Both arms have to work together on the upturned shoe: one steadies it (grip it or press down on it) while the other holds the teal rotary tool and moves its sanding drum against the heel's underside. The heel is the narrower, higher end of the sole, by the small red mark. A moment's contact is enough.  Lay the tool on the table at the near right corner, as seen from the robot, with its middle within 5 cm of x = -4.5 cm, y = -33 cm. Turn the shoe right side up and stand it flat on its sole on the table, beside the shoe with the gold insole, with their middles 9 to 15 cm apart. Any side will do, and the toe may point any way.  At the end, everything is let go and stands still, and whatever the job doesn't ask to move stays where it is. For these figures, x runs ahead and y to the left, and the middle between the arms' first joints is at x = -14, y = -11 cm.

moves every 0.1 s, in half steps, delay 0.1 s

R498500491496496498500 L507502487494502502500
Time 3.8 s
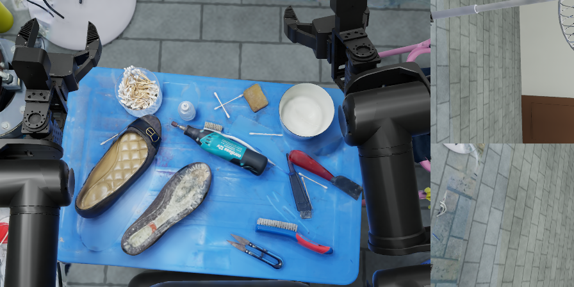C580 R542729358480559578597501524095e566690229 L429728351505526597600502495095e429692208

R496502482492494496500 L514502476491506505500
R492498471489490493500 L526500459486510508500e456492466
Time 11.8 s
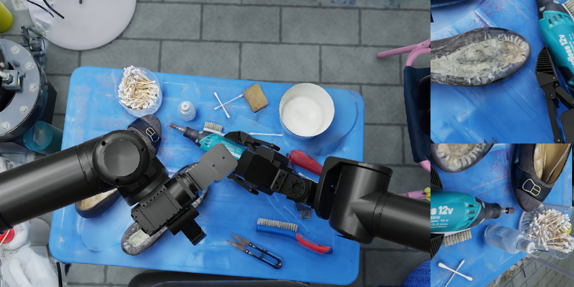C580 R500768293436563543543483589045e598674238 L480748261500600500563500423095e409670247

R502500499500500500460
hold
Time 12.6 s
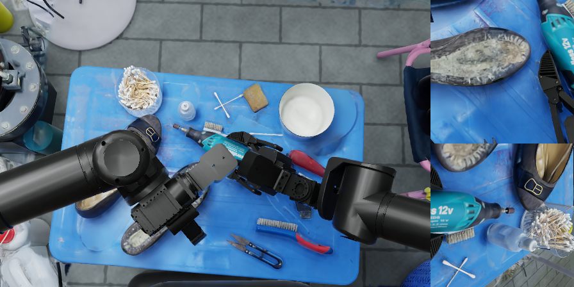C580 R502768293436564543543482589045e600672238 L480748261500600500563500423095e409670247

R539450475498494497490 Le494476522
R525460486 Le494472525
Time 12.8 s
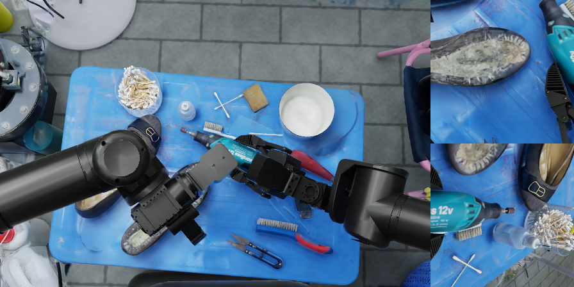C580 R507764290437565542541482590045e605669237 L480748260501600499564499423095e409669247

R523464484499492498490 L492500506
R537460476495486494490
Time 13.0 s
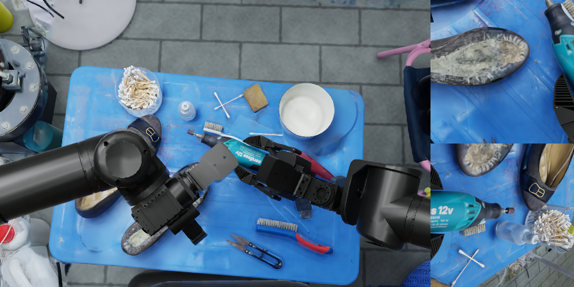C580 R510761289437566540539483590045e609665236 L480748261500600500563500422095e409667249

R533468487498490494490
R529468488498488494490 L499504506e498482517
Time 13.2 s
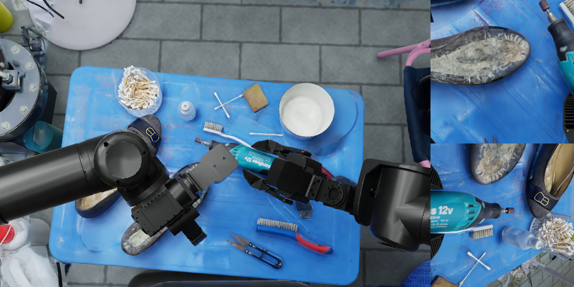C580 R515758286437569536535483592045e613660236 L480748261500600500563500422095e409667249

R538468473494480489490 L501510507500496500500e499484516
R554464475495478484490 L498524520501492502500
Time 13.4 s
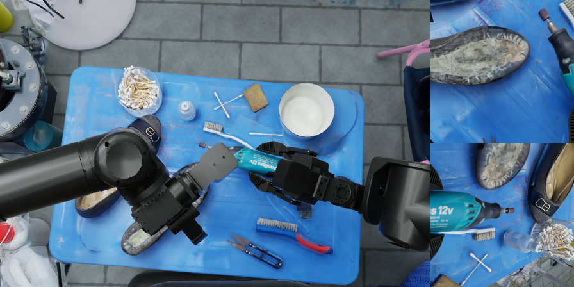C580 R518756284437572531529484594045e616657236 L480749261500600500564499423095e409666250

R550460476495478484490 L498536524500488500500
R550460473493476485490 L500548526500486500500
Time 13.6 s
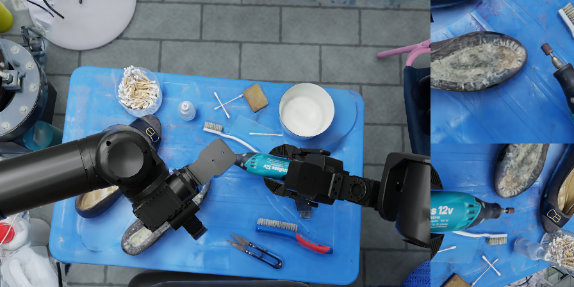C580 R525753281440576524520485597045e620651235 L480752263500600500566500425095e409666251

R550462473495476487490 L499556528500486500500
R552468472496478485490 L501560517500490500500
